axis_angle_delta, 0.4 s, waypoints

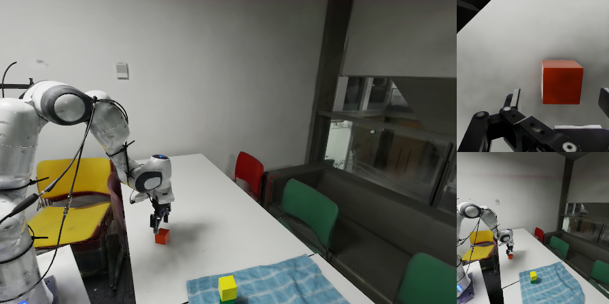R 483 80 76, -3 2 -100, 81 59 -1, 88. Camera 88 -798 749, 63 71 -31, 76 -65 4

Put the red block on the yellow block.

position: 0.3 0.2 -4.8; rotation: -0.35 -0.89 -0.31 1.9; gripper: 8.7
